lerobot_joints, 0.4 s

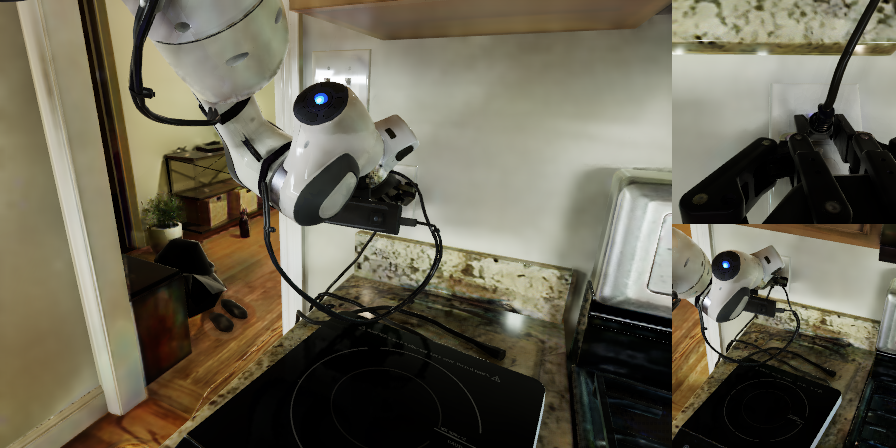R joints -52 42 36 -106 -7 193 -22, 778 -256 180, 82 -6 -57, 7 100 0, 21. Camera 60 -442 386, 87 37 -32, 39 -92 1
{"j1.pos": -51.6, "j2.pos": 41.8, "j3.pos": 35.6, "j4.pos": -106.3, "j5.pos": -7.5, "j6.pos": 193.5, "j7.pos": -22.4, "grip.pos": 25}

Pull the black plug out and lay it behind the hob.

{"j1.pos": -56.1, "j2.pos": 38.8, "j3.pos": 37.8, "j4.pos": -113.5, "j5.pos": -8.3, "j6.pos": 195.8, "j7.pos": -21.6, "grip.pos": 0}
